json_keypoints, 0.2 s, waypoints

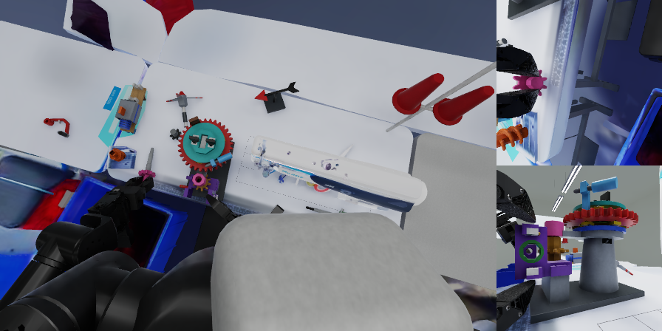R 179 196 95, 48 88 0, 0 0 -100, 88. L 184 433 34, 53 12 -84, -22 97 0, 18. Camera 149 58 863, 20 5 -98, 24 -97 0
{"right": {"points": [121.3, 91.1, 94.7, 178.5, 196.4, 149.1, 178.8, 196.5, 40.9]}, "left": {"points": [120.7, 418.6, 135.1, 179.5, 451.6, 34.0, 187.9, 414.8, 34.0]}}

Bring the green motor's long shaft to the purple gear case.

{"right": {"points": [121.3, 91.1, 94.8, 178.5, 196.4, 149.0, 178.8, 196.5, 41.0]}, "left": {"points": [120.1, 419.8, 136.2, 180.4, 445.2, 35.0, 185.7, 423.2, 35.1]}}
